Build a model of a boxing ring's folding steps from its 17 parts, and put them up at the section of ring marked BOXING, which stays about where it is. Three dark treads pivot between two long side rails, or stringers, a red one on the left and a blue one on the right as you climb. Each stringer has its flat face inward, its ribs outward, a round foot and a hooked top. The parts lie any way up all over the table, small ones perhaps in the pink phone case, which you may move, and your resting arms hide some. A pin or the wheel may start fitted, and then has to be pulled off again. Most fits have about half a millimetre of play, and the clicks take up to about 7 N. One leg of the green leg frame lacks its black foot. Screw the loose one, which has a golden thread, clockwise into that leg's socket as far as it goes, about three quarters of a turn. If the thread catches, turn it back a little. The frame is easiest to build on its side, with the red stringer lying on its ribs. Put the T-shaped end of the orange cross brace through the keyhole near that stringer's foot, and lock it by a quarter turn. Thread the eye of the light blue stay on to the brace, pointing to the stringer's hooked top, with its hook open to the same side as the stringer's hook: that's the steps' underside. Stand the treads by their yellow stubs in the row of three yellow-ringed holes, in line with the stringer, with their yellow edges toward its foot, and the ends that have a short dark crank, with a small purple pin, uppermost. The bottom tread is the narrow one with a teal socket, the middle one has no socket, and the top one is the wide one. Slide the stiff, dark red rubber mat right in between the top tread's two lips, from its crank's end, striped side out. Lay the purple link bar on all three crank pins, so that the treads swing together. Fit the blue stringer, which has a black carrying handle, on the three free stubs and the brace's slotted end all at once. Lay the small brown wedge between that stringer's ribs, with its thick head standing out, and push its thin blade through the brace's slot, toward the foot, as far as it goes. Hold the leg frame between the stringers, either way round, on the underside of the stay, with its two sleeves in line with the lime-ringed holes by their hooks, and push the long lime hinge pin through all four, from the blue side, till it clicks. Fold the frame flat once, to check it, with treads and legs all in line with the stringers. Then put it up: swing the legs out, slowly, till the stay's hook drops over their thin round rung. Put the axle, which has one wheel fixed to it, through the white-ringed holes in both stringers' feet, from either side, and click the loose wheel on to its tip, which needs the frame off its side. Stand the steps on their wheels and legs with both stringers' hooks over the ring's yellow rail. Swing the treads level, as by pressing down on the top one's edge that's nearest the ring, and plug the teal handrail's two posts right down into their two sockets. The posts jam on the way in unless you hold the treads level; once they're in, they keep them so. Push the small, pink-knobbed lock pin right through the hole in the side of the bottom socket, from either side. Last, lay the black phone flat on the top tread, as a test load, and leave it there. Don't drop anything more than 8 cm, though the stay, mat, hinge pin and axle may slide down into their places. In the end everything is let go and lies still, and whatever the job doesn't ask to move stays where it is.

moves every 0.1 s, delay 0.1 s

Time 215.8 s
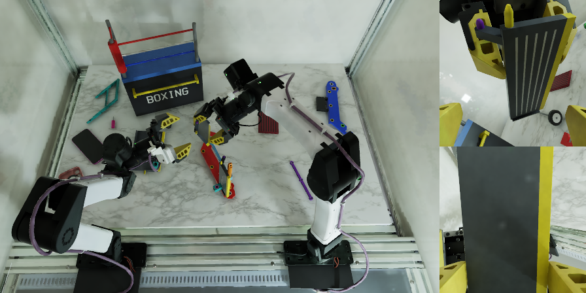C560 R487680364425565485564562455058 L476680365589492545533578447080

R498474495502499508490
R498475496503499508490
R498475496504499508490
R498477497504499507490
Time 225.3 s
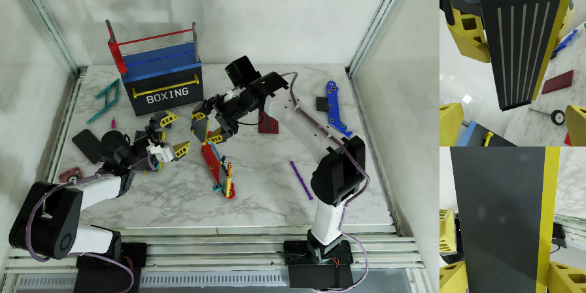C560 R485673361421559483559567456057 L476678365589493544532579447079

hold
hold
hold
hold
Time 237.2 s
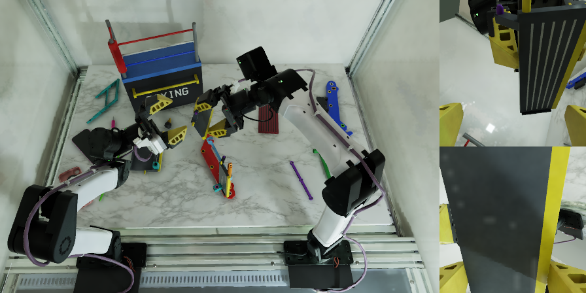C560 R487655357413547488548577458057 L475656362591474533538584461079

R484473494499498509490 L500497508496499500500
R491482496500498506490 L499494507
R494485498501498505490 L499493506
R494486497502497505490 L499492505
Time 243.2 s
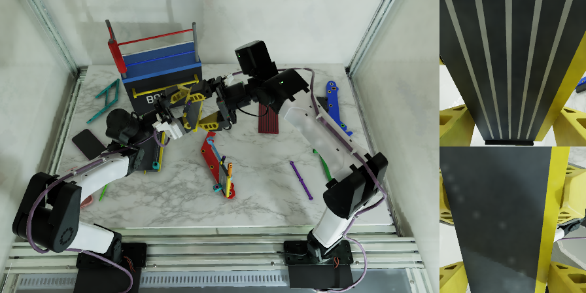C560 R482646356408538487540582458058 L486652370590476535538582458057

R500500499499499500516 L499498499
R500500498499499500514 L500498499
R499497500 L501503500
R499497500 L501504501
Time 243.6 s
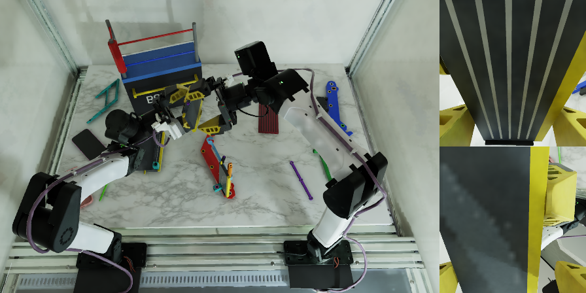C560 R483647356409539486541581457072 L486651369590474535539583460057

R499497501 L500504501
R512493503 L500504501
R525488505 L500504501
R535483504 L500504501
R542480505 L500504501
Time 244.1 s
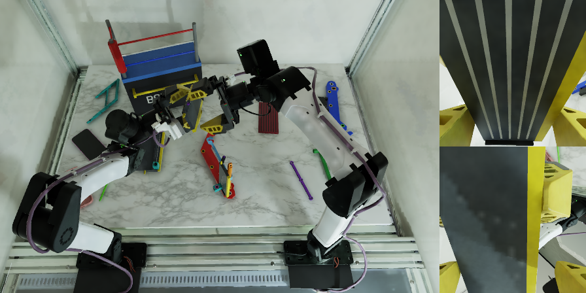C560 R486646356409538485541580456072 L486651369590474534539583459057

R529484500503499501500 L500504501
R515491496503497501500 L500504501
R505497494502497500500 L504523497487500502490
R502496496503497501500 L508542492475501503490
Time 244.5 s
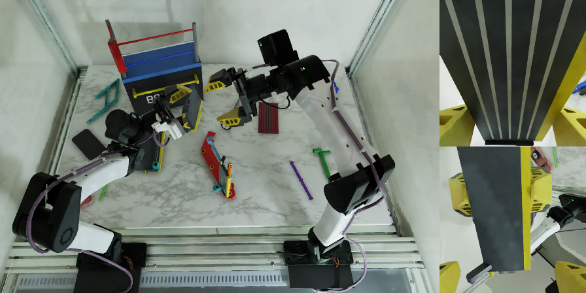C560 R495643358409539487540579455072 L486651369590474535539582459057

R506510499517493503521 L511557488466502504490
R509525502530489504521 L513560487462502504490
R512541503540485504511 L512560488461501503490
R514541506548483506500 L512561488460501503490
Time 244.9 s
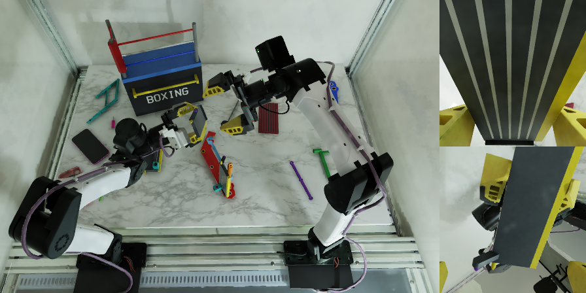C560 R495648357410541484544581461092 L489665366591487539536570438057

R515534508555482508500 L512562487460501503490
R515531509559481509500 L512561486460501503490
R514531509560481509500 L513565486459501503490
R514534511560481509500 L513569486458502504490
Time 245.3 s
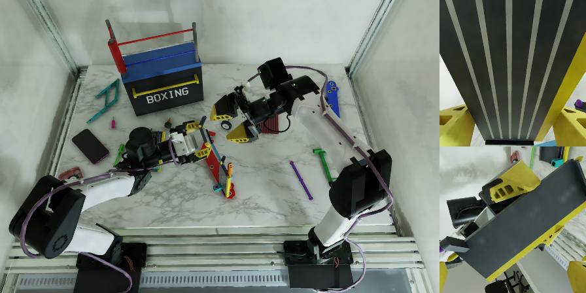C560 R500668358412544483544590504092 L493685361592508539533539414057

R513536512560482508500 L511566487463502503490
R513536513560482508500 L509561487468502502490
R513536514560482507500 L507549489480502500490
R513535515561482507500 L506537493490502498490
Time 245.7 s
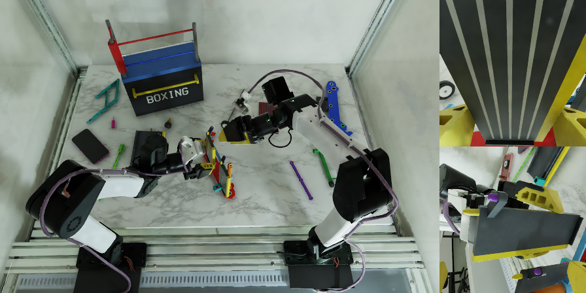C560 R504684358412545486533581549092 L495706358590528533533505406057

R514536516561482507500 L505514497499502496490
R513538516561482506500 L506497499503502495490
R513539517560482506500 L506486500506503494490
R512542517559482506500 L506487499505503495490
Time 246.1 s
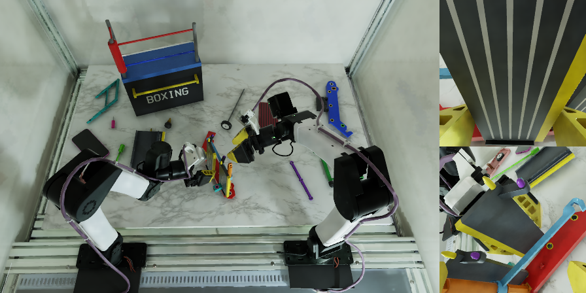C560 R509698359411544491516550585092 L495716357589532532535497406057

R513546517557482505500 L506489498505503496490
R513548515556482505500 L505491498504503496490
R511542513553483505500 L505492498503503496490
R509536512550483505500 L503495498502503497490
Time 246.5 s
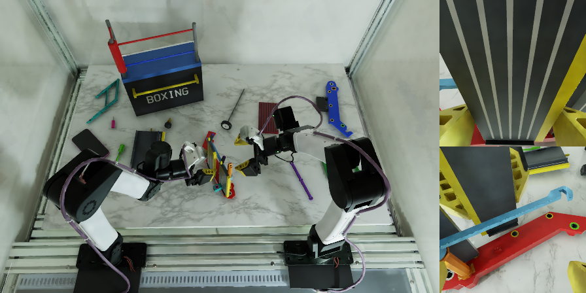C560 R513714362410544496499507600092 L496713357590529533534499406057

R505519510538487505500 L502499497500503499490
R502506508527492505500 L502501496
R501497504517495504500 L501502496
R501496501510497503500 L501502498
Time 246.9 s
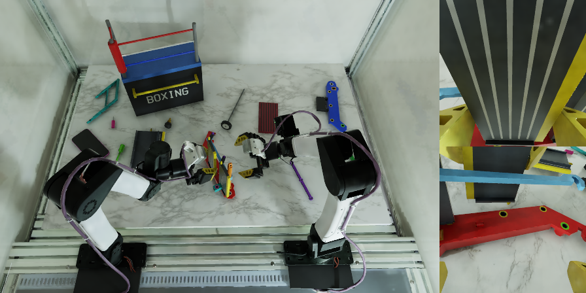C560 R515722365410543499488477597092 L496712357591527532533500406057

R502497500506499503500 L501502498
R502498500504500503500 L500502499
R502498500503500502500 L500502500
R501497500 L500502500
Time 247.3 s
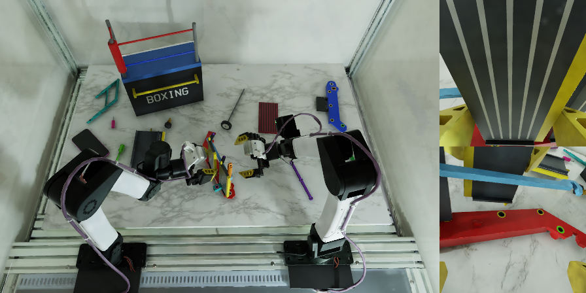C560 R515722365409541500487470594092 L497712357591526531532500405057

R500497501 L500502500
R500498500 L500502500
L500502500
hold
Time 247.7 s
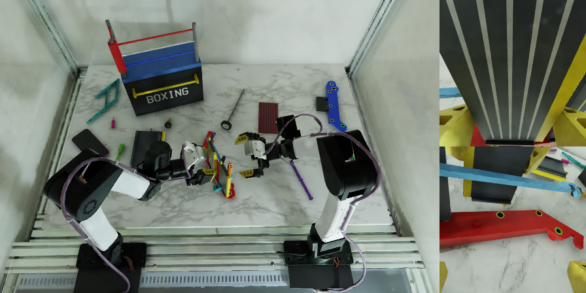C560 R515722365408540501487468594092 L497712356591527531532500405057

hold
hold
hold
hold
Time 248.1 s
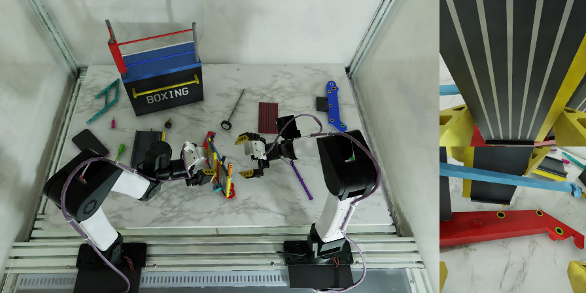C560 R515722365408540501487468594092 L496713356591528530532499405057

hold
hold
hold
hold
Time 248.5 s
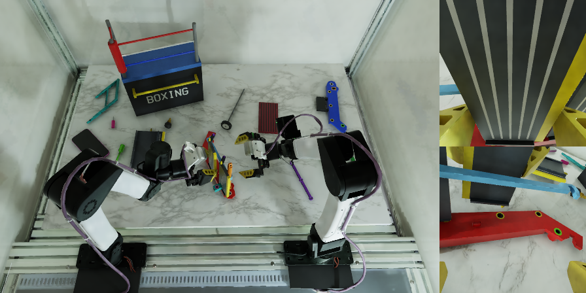C560 R515721365408540501487468594092 L497713356591528530532499405057

hold
L501502502
L502505502
L503506502502501500490
L503500503503500499490
L502494504504500498490
L502494503504500498490
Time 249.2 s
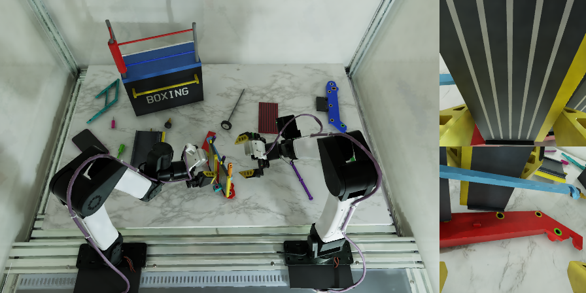C560 R515721365408540501487468594092 L497716356591530529531497405057

L502494503504500498490
L502494503504500498490
L501494503503500498490
L501494503503500498490
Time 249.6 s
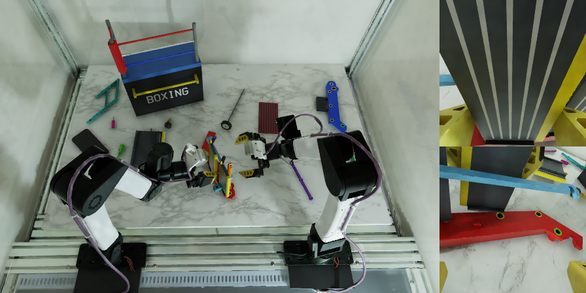C560 R515721365408540501487468594092 L497716356591529529531498405057

L501494503503500498490
L501495503
L501497502
L500498501
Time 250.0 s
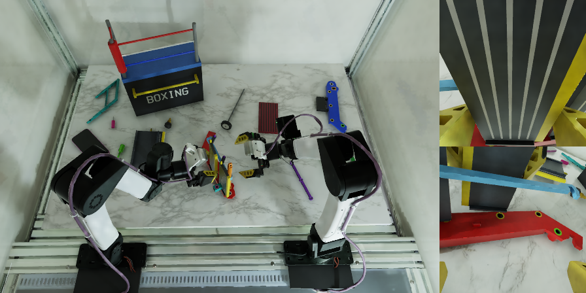C560 R515721365408540501487468594092 L497715356591527530531499405057

hold
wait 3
L500502500
L499504500
L500505500
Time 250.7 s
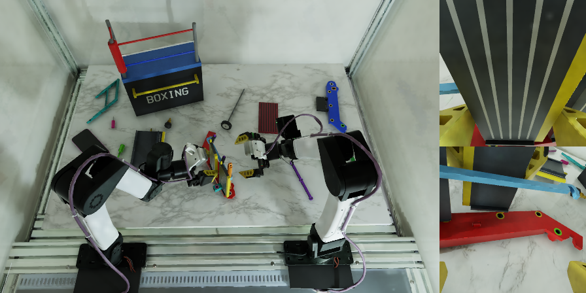C560 R515721365408540501487468594092 L497715357592527530531500405057

L500505500
L500504499
L500503499
L500505499
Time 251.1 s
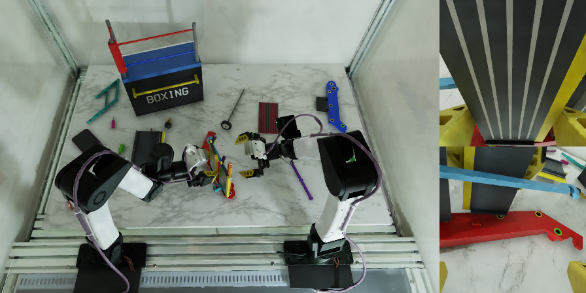C560 R515721365408540501487468594092 L497716357591527530531500405057

L500507499
L499509498
L499510499
L499508499
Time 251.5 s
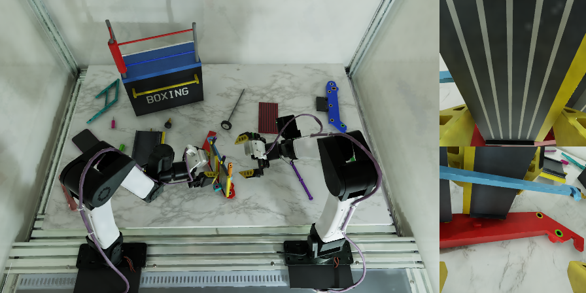C560 R515721365408540501487468594092 L498718357592527530531500405057

L499505498
L499502498
L498502498
L498502498
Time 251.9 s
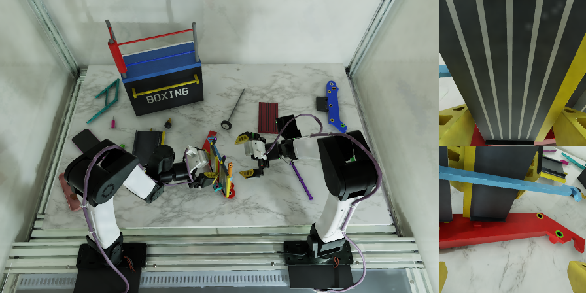C560 R515721365408540501487468594092 L498719357592527530531500405057

L498502498
L498502498
L498502498
L498503498
L498503498
L498503498
L498503498
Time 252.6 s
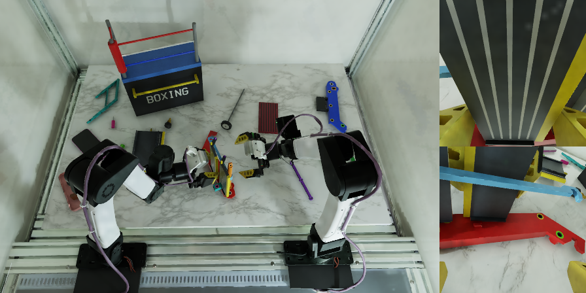C560 R515721365408540501487468594092 L498719357592526530531500405057

L499503498
L499503499
L499503499
L500502500499497501490
L500502500499495501490
L501501502500493500490
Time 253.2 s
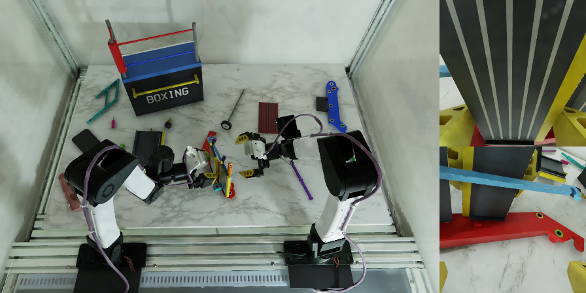C560 R515721365408540501487468594092 L498719357592526530531501405057

L501499504500491500490
L501499505499492500490
L501500505499493499490
L500500504499495499514
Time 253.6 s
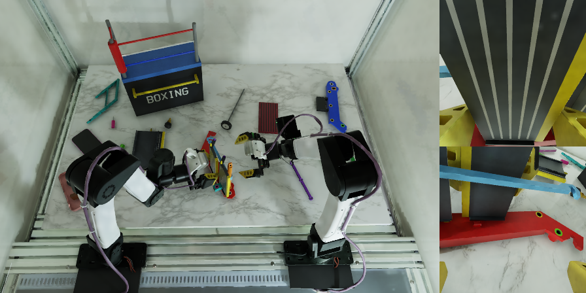C560 R515721365408540501487468594092 L498719356591526534535502406057

L501500504499496499508
L501500504499496500506
L501500503498496500500
L501500503498497500500
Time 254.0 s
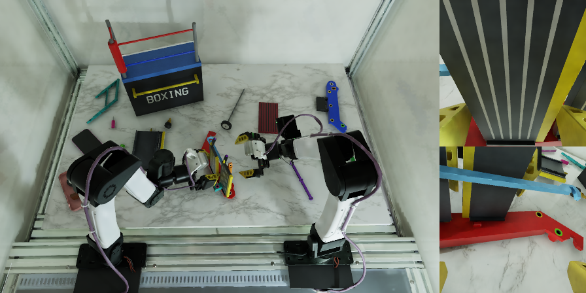C560 R515721365408540501487468594092 L498719357590525536536502407065

L500499502
hold
hold
hold
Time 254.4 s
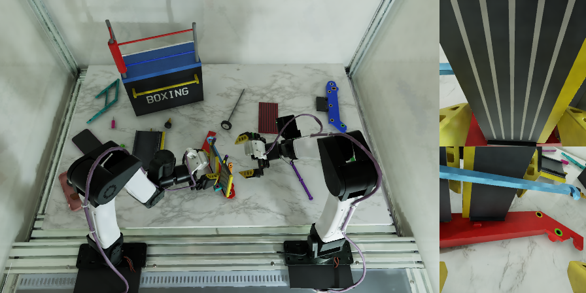C560 R515721365408540501487468594092 L498720357589526537538501408065

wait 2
L494497498
L488496496
L483494493
L480494492
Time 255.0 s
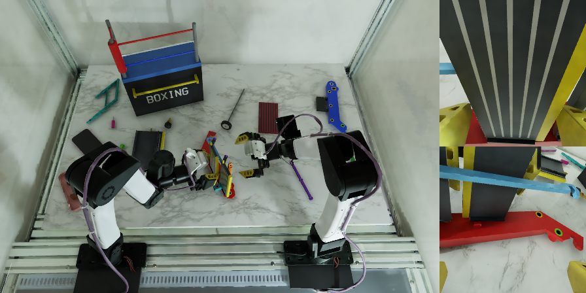C560 R515721365408540501487468594092 L497719357589526538539500408065

L474494490499501501500
L469494487498501502500
L471495489493499506475
L477498492489497509475
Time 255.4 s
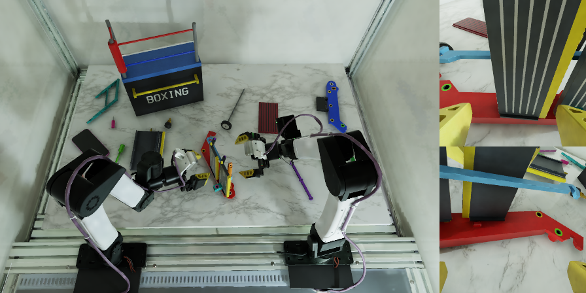C560 R515721365408540501487468594092 L488715356587526542544500410059

L481504495483495512488
L479512499479491515500
L476513506476487517500
L473511508474484518500
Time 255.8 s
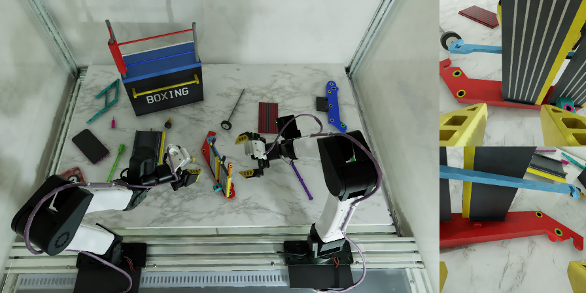C560 R515721365408540501487468594092 L483712355582537543549494413041

L469511508471482519500
L465511506469480520500
L461511504466478522500
L458510502464477524500
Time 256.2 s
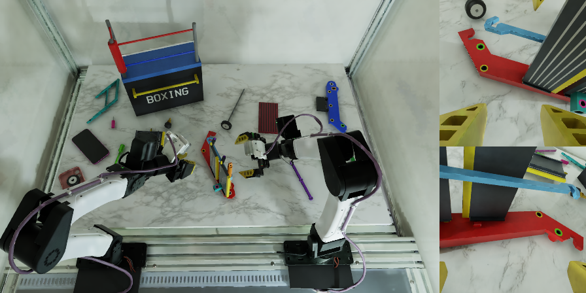C560 R515721365408540501487468594092 L477711359567559545564484425041

L455508501462475525500
L452512498459474526500
L449515493457473527500
L448513490456473528500
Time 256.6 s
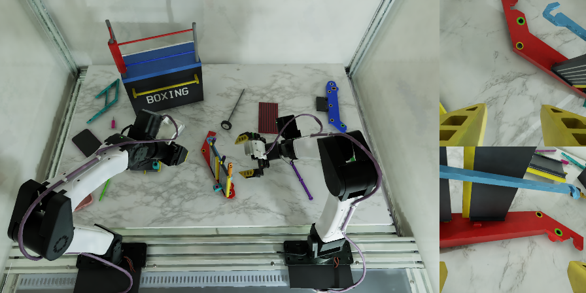C560 R515721365408540501487468594092 L469708365547580538580480444041

L448509488457473528500
L448505486457473528500
L450503482460475525500
L453501479462477523500
